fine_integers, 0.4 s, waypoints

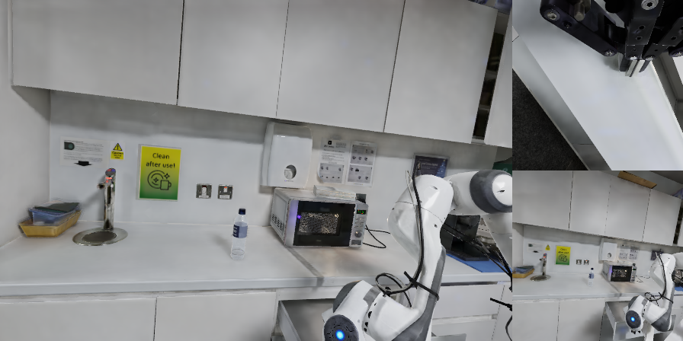R 291 319 -77, 32 -69 -65, 30 -58 76, 0. Camera -115 962 509, 86 -50 -11, -49 -87 11
29059,31937,-7671,22315,5185,2133,0

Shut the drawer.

37879,29253,-8671,22072,5538,3112,0
